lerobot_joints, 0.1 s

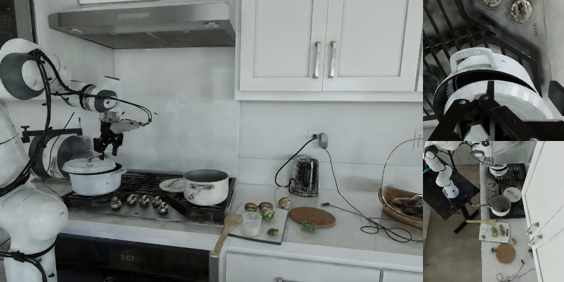R joints 28 -16 20 -125 18 117 -80, 300 417 234, -3 23 -97, -88 -47 -8, 65. Camera 37 -803 498, 55 82 -16, 83 -55 1
{"j1.pos": 28.0, "j2.pos": -15.8, "j3.pos": 19.9, "j4.pos": -124.9, "j5.pos": 18.0, "j6.pos": 116.8, "j7.pos": -79.8, "grip.pos": 74}

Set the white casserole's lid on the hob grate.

{"j1.pos": 29.6, "j2.pos": -10.1, "j3.pos": 24.1, "j4.pos": -117.3, "j5.pos": 22.9, "j6.pos": 118.4, "j7.pos": -65.3, "grip.pos": 94}
